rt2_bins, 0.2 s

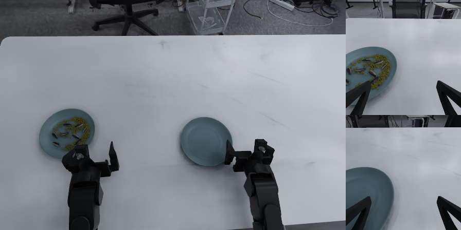R 439 -236 64, 92 -3 -38, -3 -100 0, 99. L 446 240 82, 94 2 -35, 3 -100 0, 99. Camera 203 55 755, 45 -8 -89, -7 -100 6

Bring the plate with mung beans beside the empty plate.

0 128 128 128 128 128 128 2 128 128 128 131 131 128 105
